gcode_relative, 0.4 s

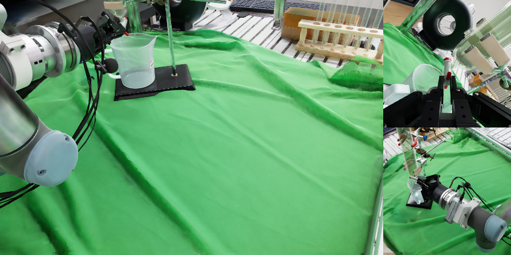R 556 185 161, 97 11 -20, 22 -64 73, 12. Camera 96 -313 419, 63 43 -65, 53 -85 -6

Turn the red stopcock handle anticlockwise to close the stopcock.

G91 G1 X-0.3 Y0.1 Z-0.1 A0.2 B-0.1 C0.0 S0.0
